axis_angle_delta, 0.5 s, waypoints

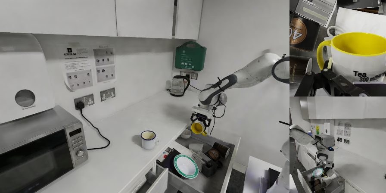R 500 -177 1, 6 22 -97, 100 3 7, 82. Camera 247 775 612, 59 -72 -36, -78 -63 0

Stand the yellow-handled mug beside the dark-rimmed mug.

position: 6.4 14.6 11.3; rotation: 0.94 -0.18 -0.30 39.8; gripper: 4.1
